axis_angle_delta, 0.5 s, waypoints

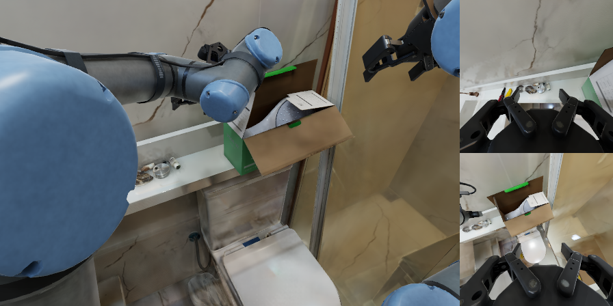R 371 -359 434, 49 2 -87, 0 -100 -3, 87. L 552 44 268, 46 53 -71, 32 -84 -43, 88. Camera -123 -1 708, 74 -7 -67, -10 -100 0

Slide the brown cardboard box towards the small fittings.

left position: -5.2 -16.8 -4.7; rotation: 0.13 -0.97 -0.22 19.0
